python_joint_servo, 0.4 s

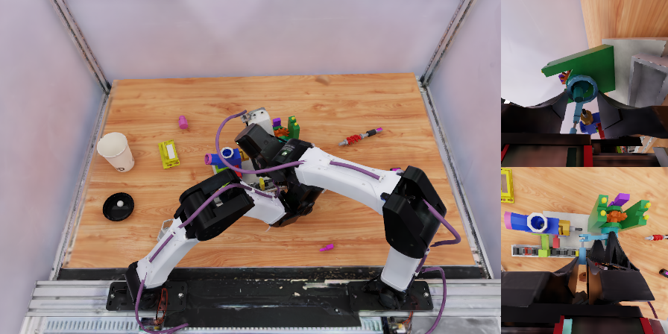R joints 52 101 80 -32 27 22, 317 0 152, 69 16 -71, 32 -94 10, 13. L joints -61 134 75 38 -61 84, 383 -52 86, 98 3 -18, -18 23 -96, 59. Camera -179 3 955, 51 4 -86, 1 -100 -4
right.servo_j([0.916, 1.762, 1.399, -0.557, 0.467, 0.391])
right.gripper.move(0.013)
left.servo_j([-1.073, 2.346, 1.317, 0.656, -1.073, 1.470])
left.gripper.move(0.059)

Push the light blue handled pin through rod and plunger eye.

right.servo_j([0.942, 1.716, 1.360, -0.572, 0.458, 0.412])
right.gripper.move(0.000)
left.servo_j([-1.073, 2.344, 1.306, 0.658, -1.076, 1.468])
left.gripper.move(0.018)
